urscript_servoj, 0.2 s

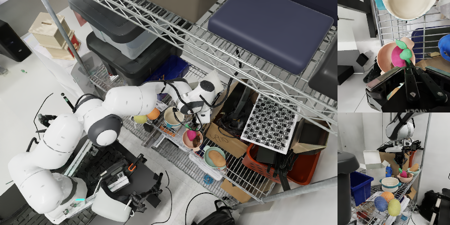R joints -3 56 -23 -71 14 116 66, 673 -239 118, -16 -4 -99, 99 -2 -16, 3. Camera 238 -465 1251, 32 31 -89, 67 -74 -2
servoj([-0.0474, 0.9775, -0.3932, -1.2454, 0.2518, 2.0212, 1.1461])
rq_move(245)

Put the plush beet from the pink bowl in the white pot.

servoj([0.0225, 0.7200, -0.3834, -1.6148, 0.3005, 2.2483, 1.1035])
rq_move(254)
